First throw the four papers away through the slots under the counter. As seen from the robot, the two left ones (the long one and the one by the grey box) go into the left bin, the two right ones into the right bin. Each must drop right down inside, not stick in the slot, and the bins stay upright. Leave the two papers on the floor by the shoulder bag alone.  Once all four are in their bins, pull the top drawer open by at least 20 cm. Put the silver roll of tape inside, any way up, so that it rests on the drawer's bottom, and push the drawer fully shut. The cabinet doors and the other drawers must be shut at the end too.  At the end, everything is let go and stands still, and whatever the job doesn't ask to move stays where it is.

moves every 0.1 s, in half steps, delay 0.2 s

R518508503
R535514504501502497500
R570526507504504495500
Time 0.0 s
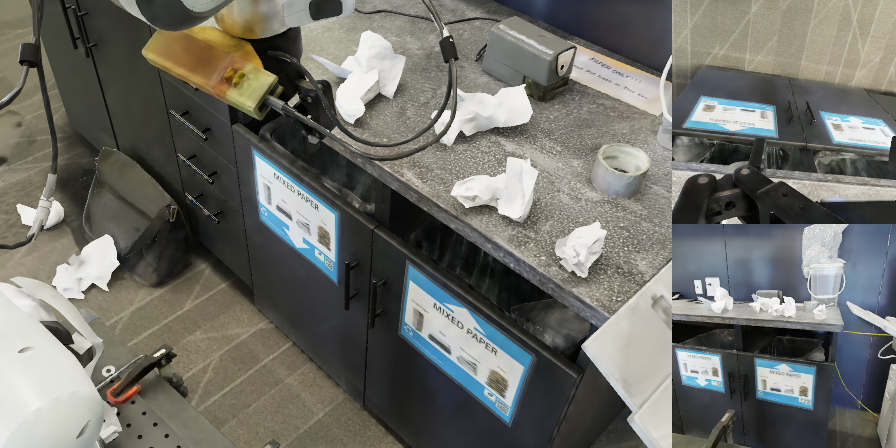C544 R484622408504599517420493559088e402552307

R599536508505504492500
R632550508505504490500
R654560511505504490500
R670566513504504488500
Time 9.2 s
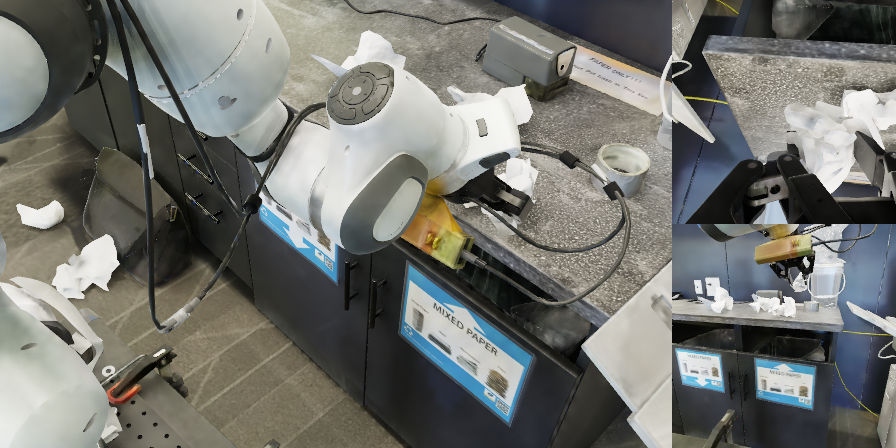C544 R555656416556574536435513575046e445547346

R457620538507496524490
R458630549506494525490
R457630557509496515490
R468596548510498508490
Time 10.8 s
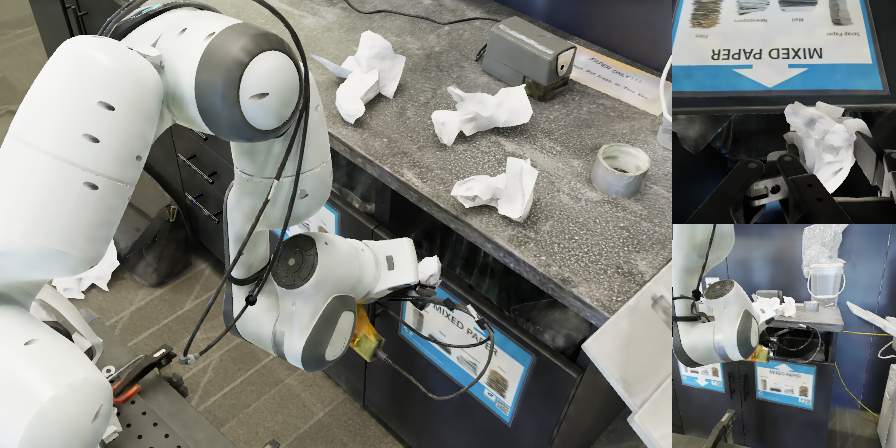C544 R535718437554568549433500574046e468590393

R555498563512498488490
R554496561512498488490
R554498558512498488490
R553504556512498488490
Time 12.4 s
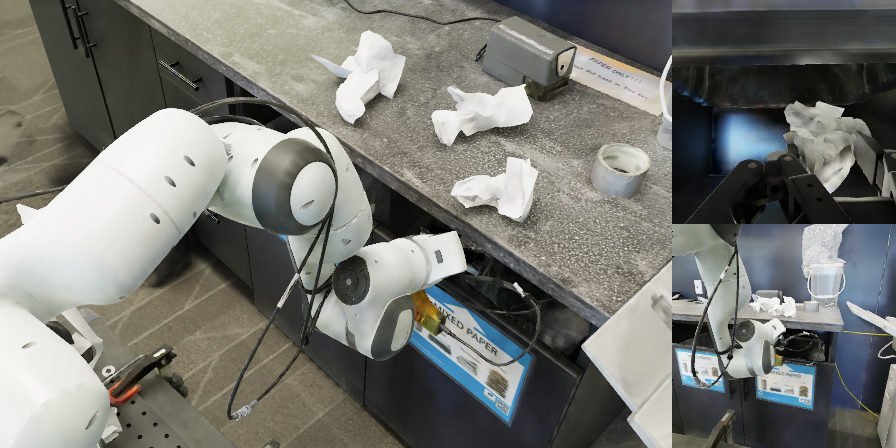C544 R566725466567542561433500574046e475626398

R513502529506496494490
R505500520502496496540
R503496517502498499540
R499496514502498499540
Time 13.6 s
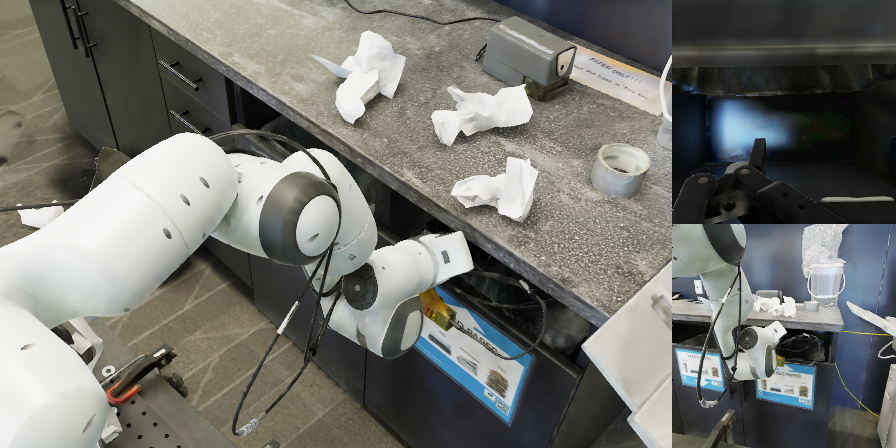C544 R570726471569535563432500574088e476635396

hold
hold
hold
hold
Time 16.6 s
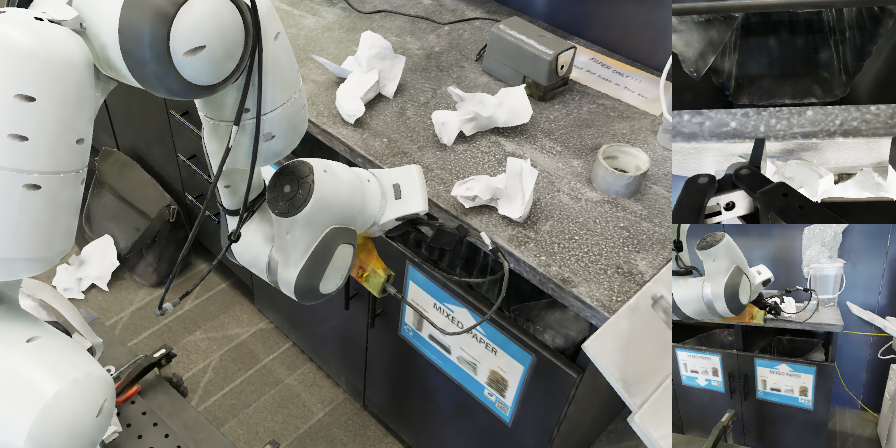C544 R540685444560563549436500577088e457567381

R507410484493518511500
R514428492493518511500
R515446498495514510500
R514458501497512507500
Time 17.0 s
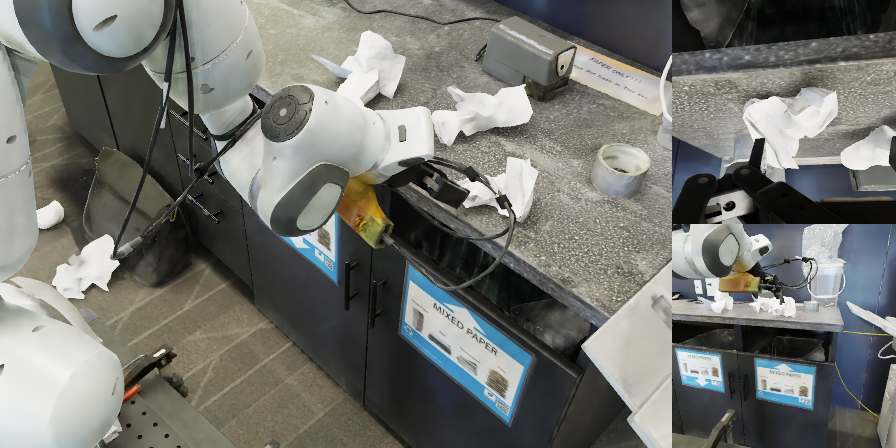C544 R542667444562566542444501583088e445556371

R510476496499508506500
R507488489499506503500
R504496483
R505500481
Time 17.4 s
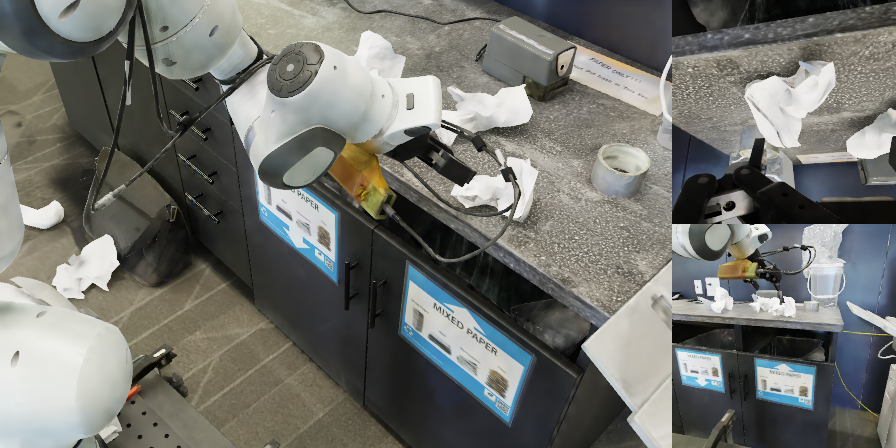C544 R544661446562569538447500585088e440554370

R503500482
R503500482
R501500486
R499500491
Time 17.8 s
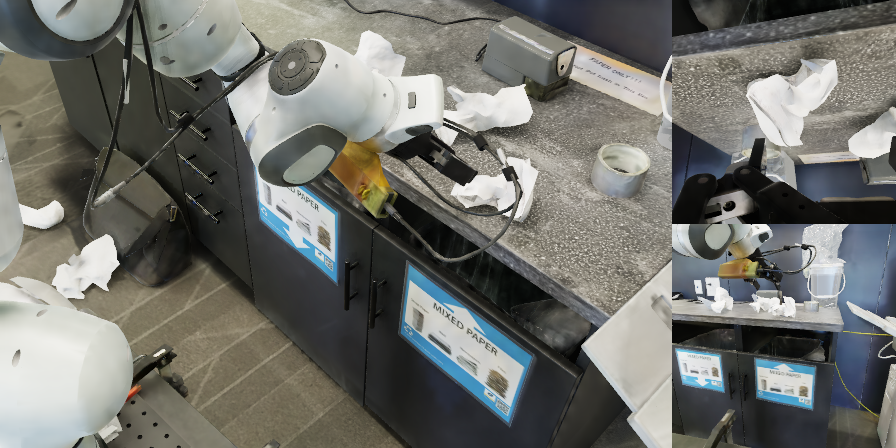C544 R544661446562569538448500585088e439554370

R497500495
R498502497
R498502497
R498502497
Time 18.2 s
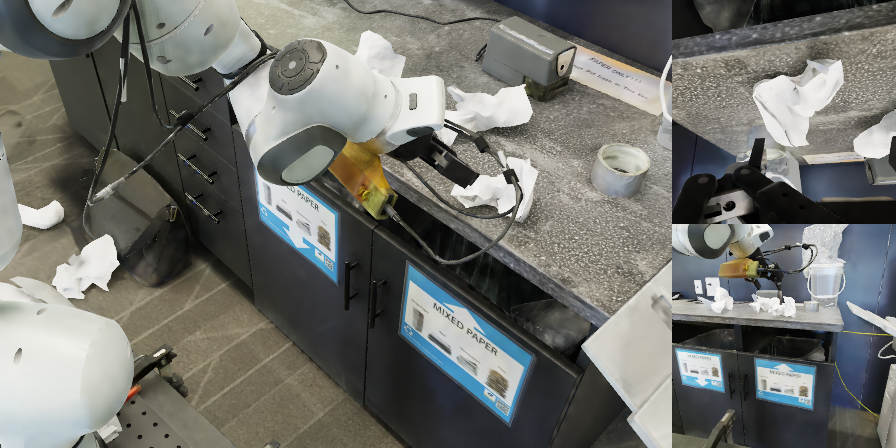C544 R545661444562569537449500586088e439554370

hold
hold
hold
hold
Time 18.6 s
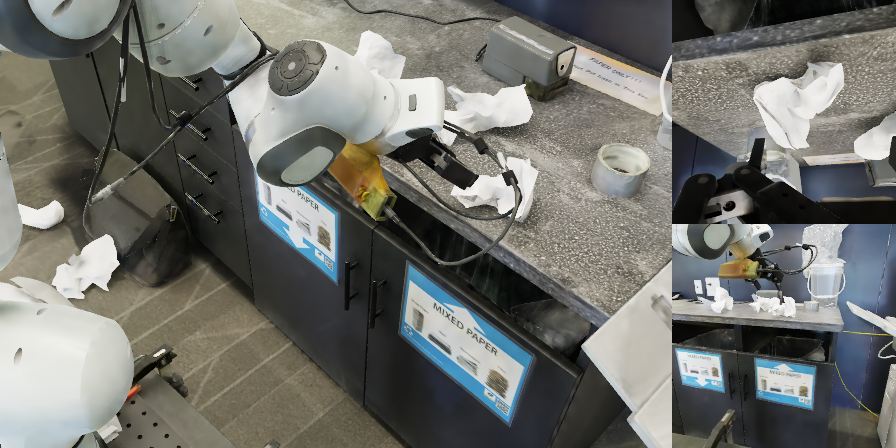C544 R544661444562569537449500586088e439554370

hold
hold
hold
hold
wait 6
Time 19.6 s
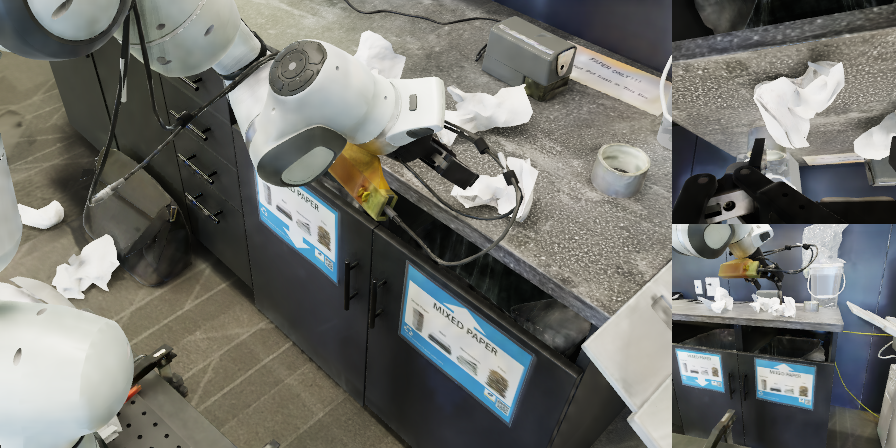C544 R544661444562569537449500586088e439553370

hold
R507510503502502496500
R513522506505502490500
R523540511508506483500
R530560514511508479500
R536578520513510476500
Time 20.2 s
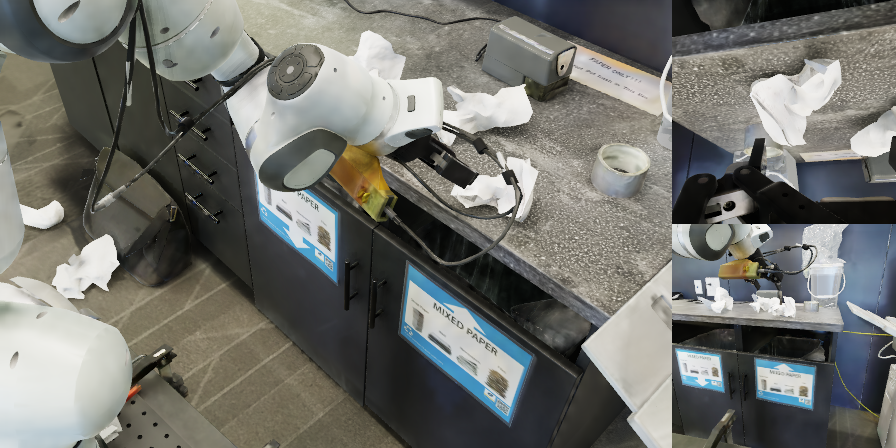C544 R545661445563567539448500585088e441554371

R540590527515510474500
R544590529515510474500
R549584533513510476500
R552570536511508479500
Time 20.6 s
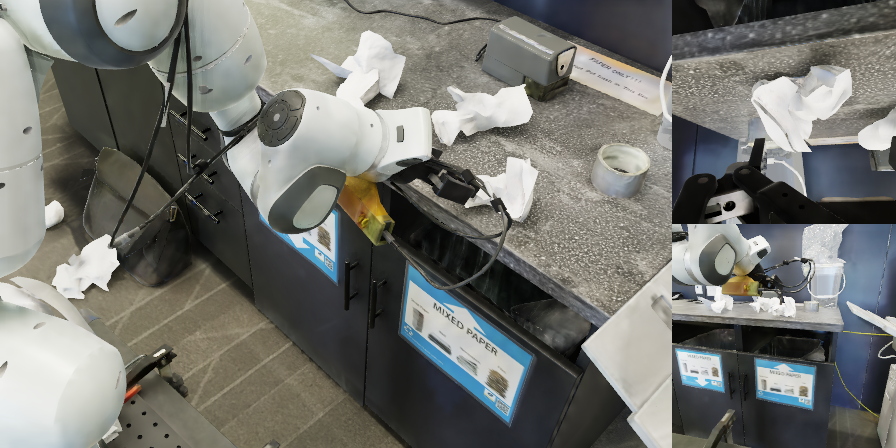C544 R547668446571557540451500587088e447561379

R555556537509506485500
R553544533505504490500
R553532529505504492500
R546526526503502493500
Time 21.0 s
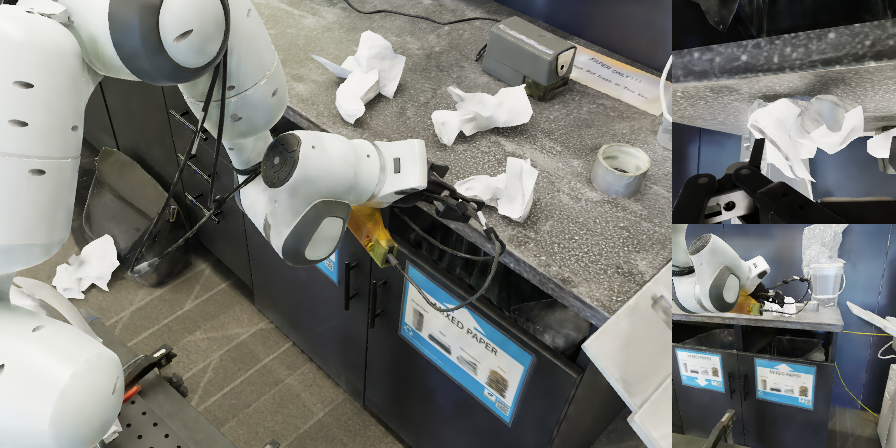C544 R552677449577550541453500588088e452573390

R538522524
R528520518
R519520516
R513518513502500499460
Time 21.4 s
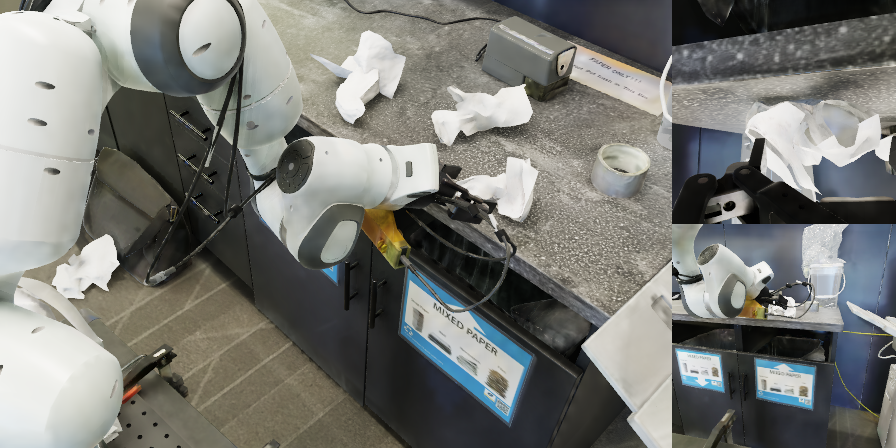C544 R557679451578548540454500589088e455577393

R511516510502500499460
R510516508502502499460e497520518
R510516508500502500460e497520518
R509514506500502500460
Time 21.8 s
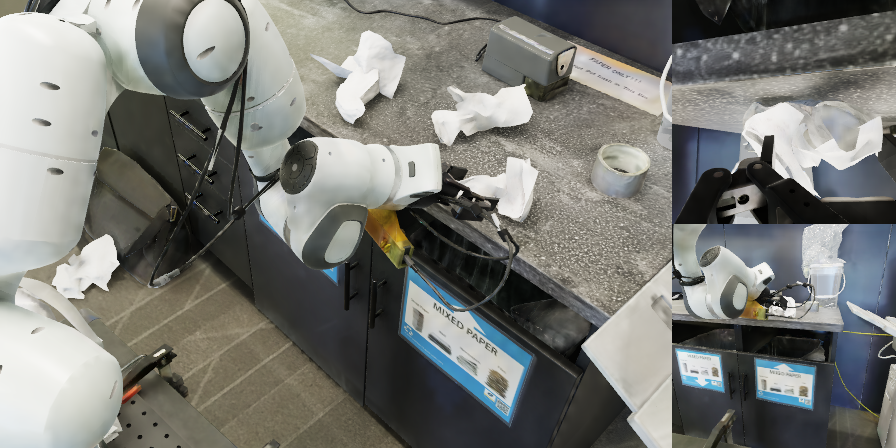C544 R557680452578547541453500589077e456578393

R508510505499500498460
R506504501499500498460
R503500501499500498460
R498498501500500500469
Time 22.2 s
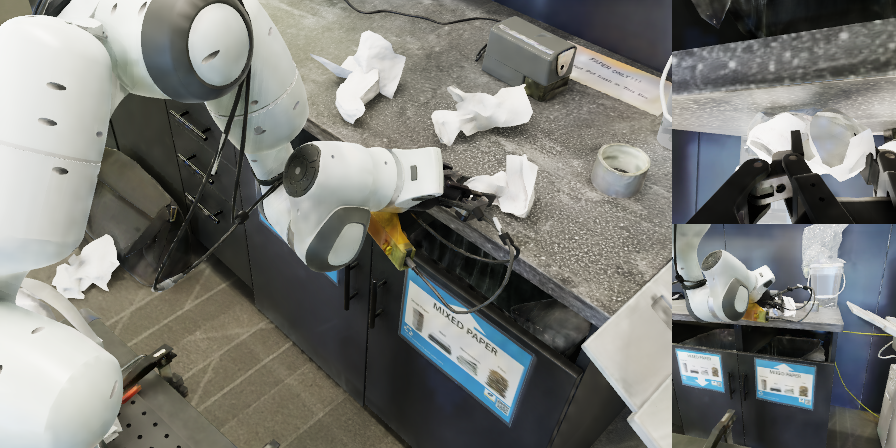C544 R559682453578547541454500589036e456581395

R497498499500500500474
R497498499500500500475
R498498497498500501476
R498500497498500501476
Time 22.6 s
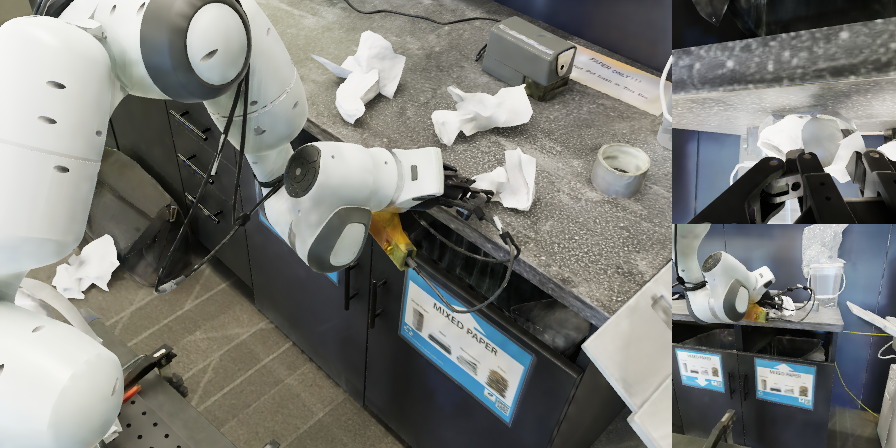C544 R559682453579546541454500589024e455581396

hold
hold
hold
hold
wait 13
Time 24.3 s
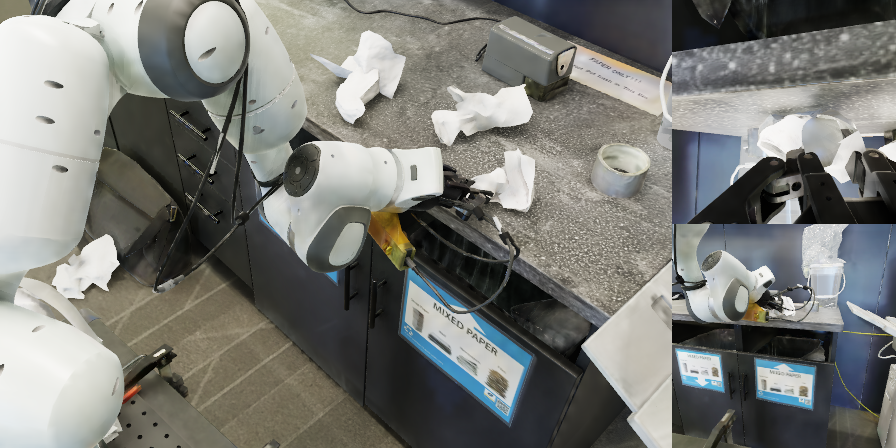C544 R559682453578547540454500589024e455581395

hold
R490488492
R478476483
R456462466499498503490
R437450452
R409456429496490509490
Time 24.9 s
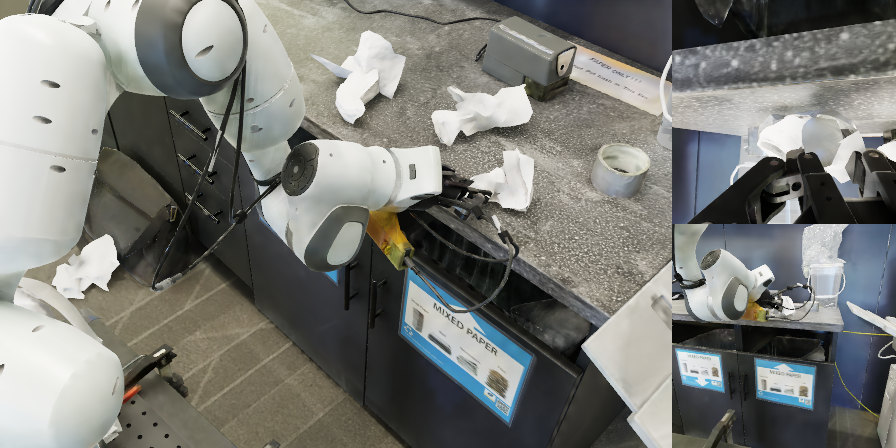C544 R557681452578548540454501589024e454579394

R388464414492484514490
R375474403488480519490
R372480398488478522490
R384490407489480521490
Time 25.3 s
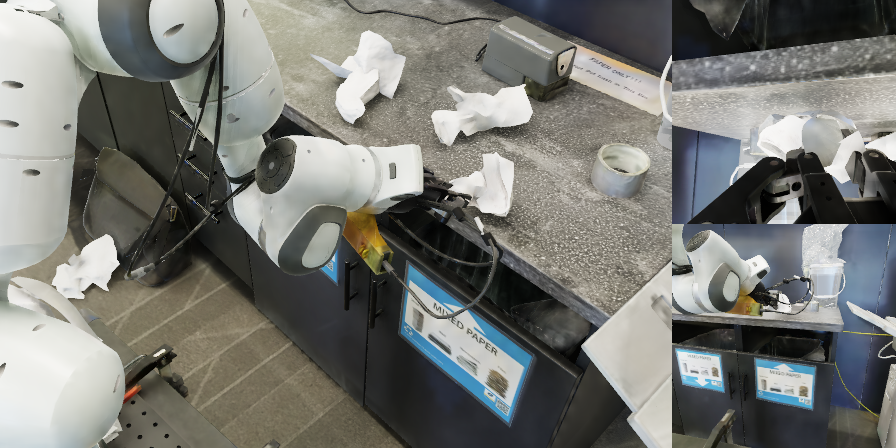C544 R546677444574553542450501587024e451569387

R398500417489482521490
R421520436492484517490
R437536454492486514490
R459566476495488510490
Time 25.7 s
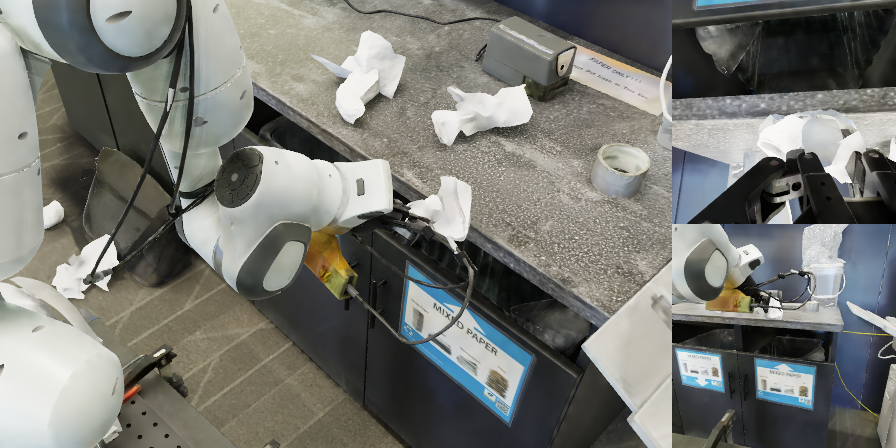C544 R529678431563563545441501581024e448558374

R474592492496492509490
R488618507500494507490
R495638519501496506490
R505644527505496504490
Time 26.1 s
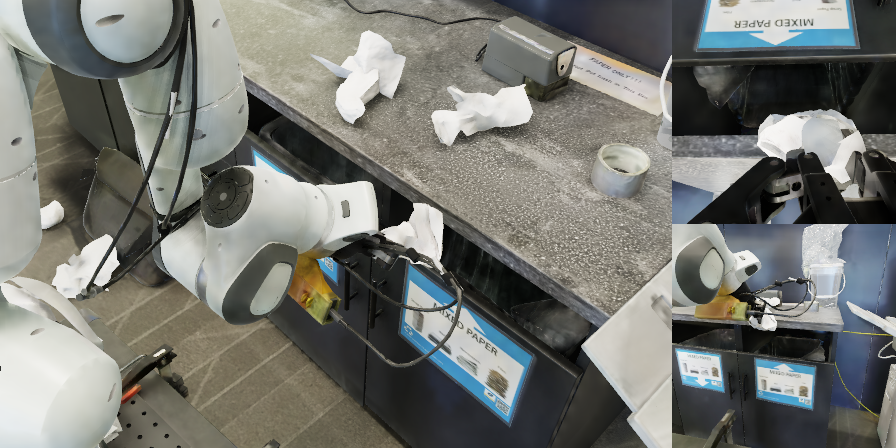C544 R520686426556570545435502576024e449558373

R512644535507496503490
R524624544510498501490
R534604547511498498490
R547572558514500496490
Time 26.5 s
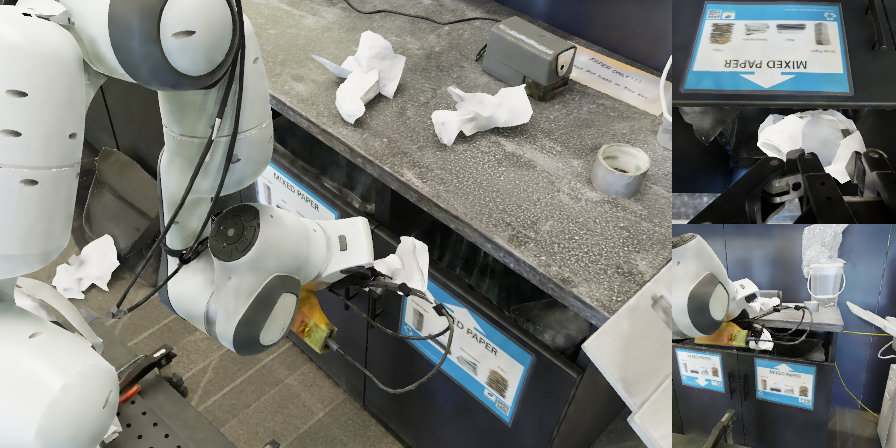C544 R517704426552573544432503573024e456570385

R556548564516502495490
R562528567517502494490
R567518567519502493490
R568514564519504493490
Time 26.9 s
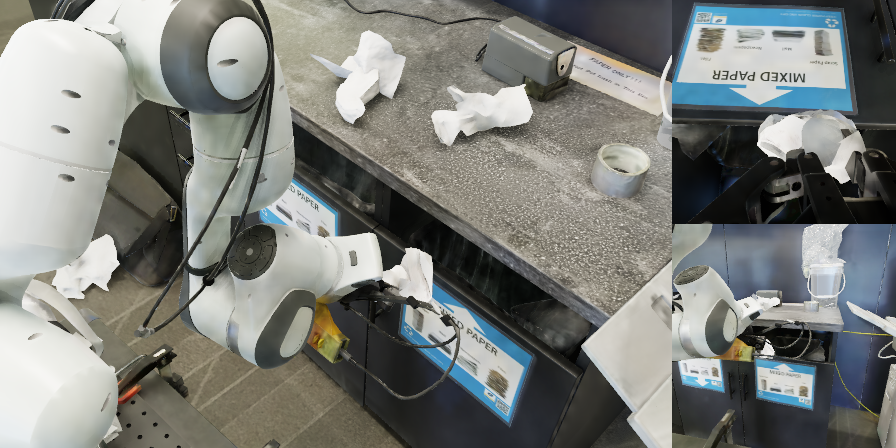C544 R522714432552572546431504572024e461581392

R568516564519504493490
R565518564521504492490
R565522564521504492490
R565526564521504492490
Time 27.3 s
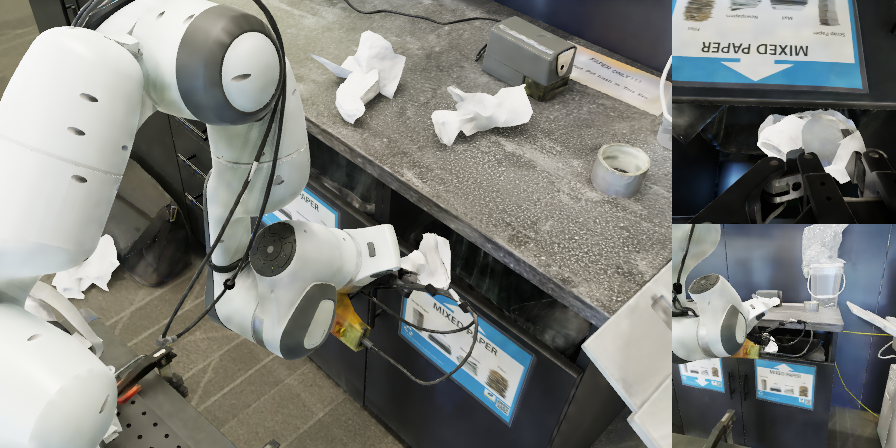C544 R529714439555568548431504572024e463586394

R565526561523504491490
R565528561522504489490
R565528561522504489490
R565532561522504489490e538594512
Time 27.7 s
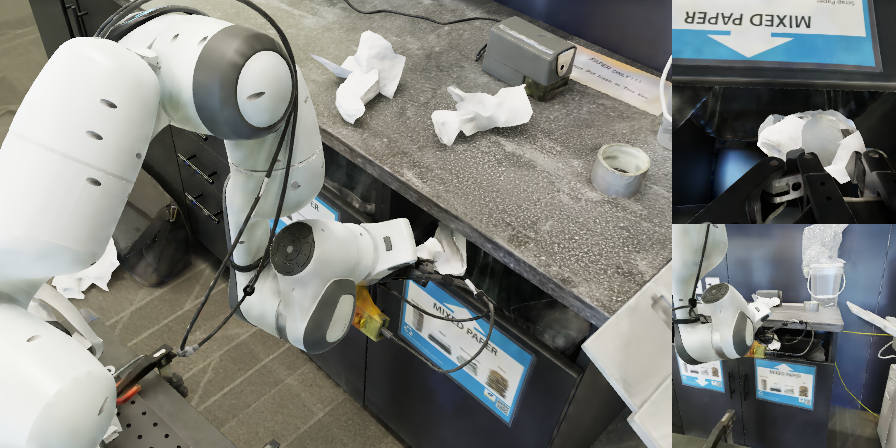C544 R537715446557564552431504572024e465592396

R564534559523504488490e539598509
R563536557523504488490
R565536556522502486490
R565536556520502487490
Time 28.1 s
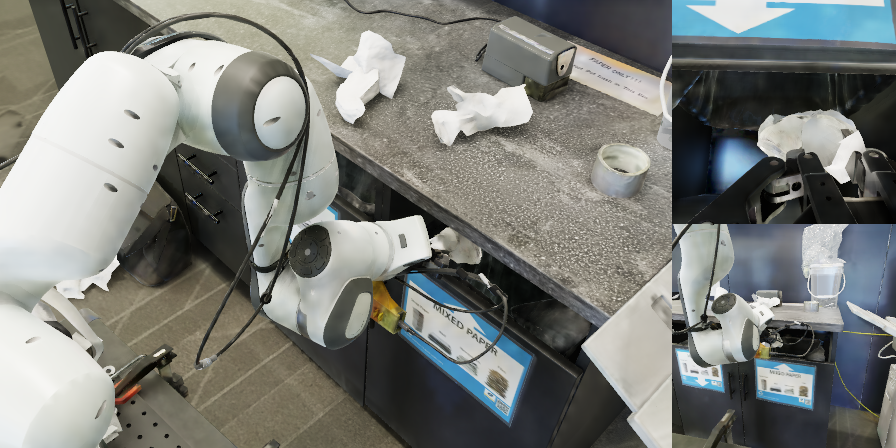C544 R546718455560558555431503572024e469601398

R565534556520502487490
R564534555520502487490
R563534553520502487490
R554534546519502488490
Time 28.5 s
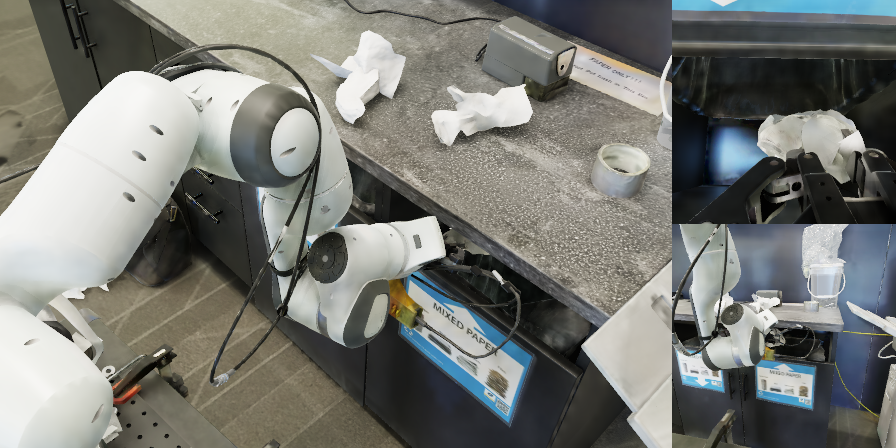C544 R553720461563553558431503572024e471609399

R547534539515502491490
R533530527513502494490
R521526515510502496490
R514522508509504499540
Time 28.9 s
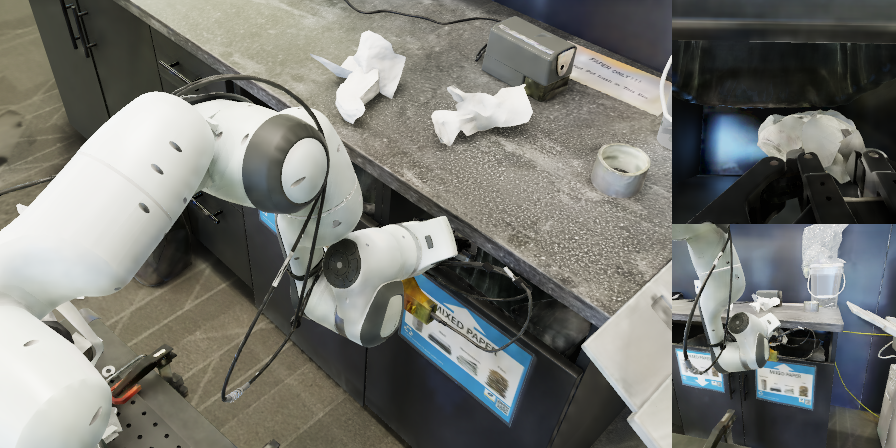C544 R560722468565546561431502572024e473619399

R511520503507504500540
R507518500507504500540
R506520499507504500540
R503518498506502501540
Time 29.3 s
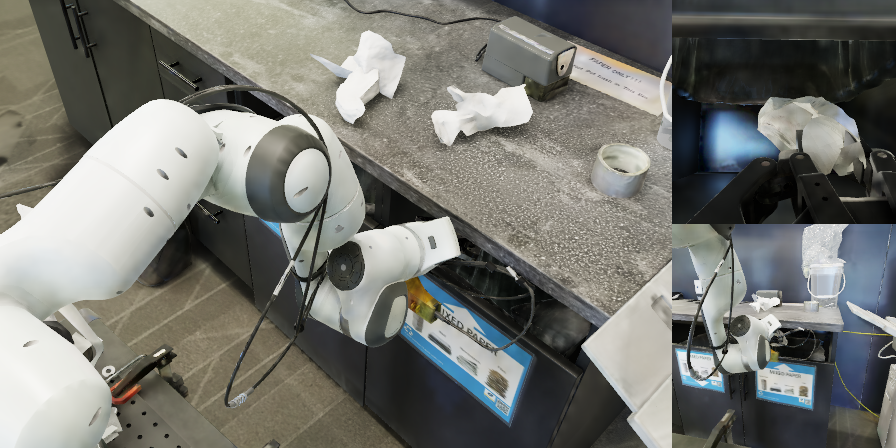C544 R562723470566544561431502572032e474622399

R502512499504502500539
R503504501503500498530
R501496502503500498522
R498492501503500498514
